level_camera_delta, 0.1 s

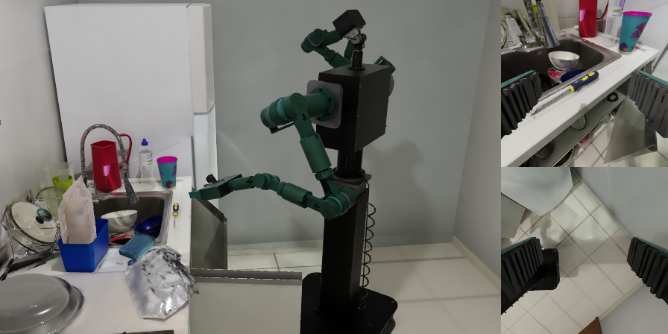R 445 473 2479, -23 95 20, 59 -2 81, 80. L -196 721 1705, -77 35 53, 57 -1 82, 80. Base. Head 0 37. Camera 849, 0 34 94, 100 0 0

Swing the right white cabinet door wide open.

R500500500 L500500500500500500500 B509501489
